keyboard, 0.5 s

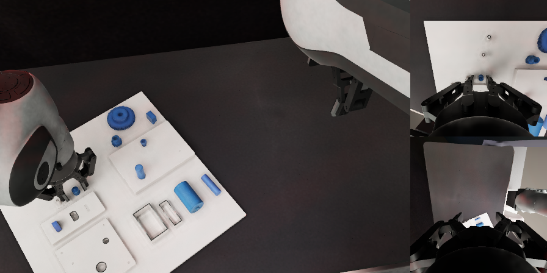R 173 482 381, 1 100 3, 23 2 -97, 85. L -266 766 347, 0 100 0, 80 0 60, 32. Camera 797, 0 85 52, 100 0 0

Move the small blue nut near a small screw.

L> f1
